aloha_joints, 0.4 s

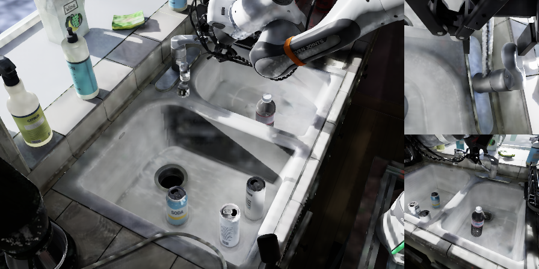R joints -19 5 7 -124 -20 171 -69, 688 -126 160, 63 -17 -76, 74 -19 65, 60. Camera 248 707 847, 31 -58 -75, -88 -47 0
[-0.328, 0.086, 0.126, -2.170, -0.353, 2.977, -1.209, 0.69]

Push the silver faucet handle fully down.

[-0.321, 0.074, 0.119, -2.194, -0.355, 2.976, -1.195, 0.69]
